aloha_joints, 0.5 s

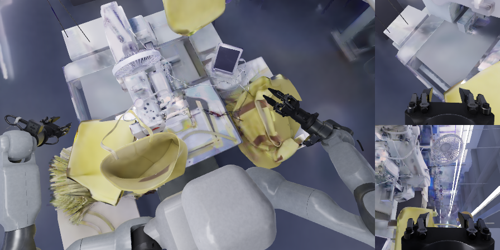R joints -32 -67 -54 125 -22 45 70, 296 -407 847, 89 45 -4, 4 0 100, 60. L joints 101 20 -77 -87 -44 41 52, 572 415 704, 52 -20 -83, -71 -63 -30, 55. Camera 120 9 1594, 24 -10 -97, -39 -92 0
[1.764, 0.355, -1.352, -1.527, -0.771, 0.716, 0.909, 0.62, -0.557, -1.177, -0.949, 2.173, -0.392, 0.778, 1.217, 0.67]

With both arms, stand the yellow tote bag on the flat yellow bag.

[1.008, 0.645, -0.401, -1.840, -1.685, 0.717, 0.337, 0.63, -0.557, -1.177, -0.949, 2.173, -0.392, 0.778, 1.217, 0.67]
